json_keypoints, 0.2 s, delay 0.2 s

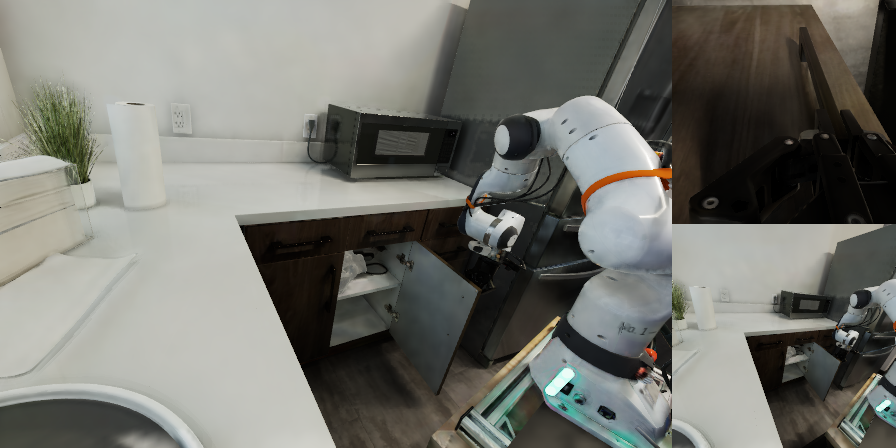R 369 -360 -268, 3 20 -98, -97 24 2, 11. Camera -20 673 398, 70 -58 -42, -59 -80 13
{"arm": {"points": [365.2, -384.2, -150.4, 383.9, -363.4, -268.1, 353.6, -355.9, -267.5]}}

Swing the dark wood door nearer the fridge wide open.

{"arm": {"points": [361.8, -422.7, -149.0, 374.4, -396.4, -265.9, 354.1, -394.4, -265.8]}}
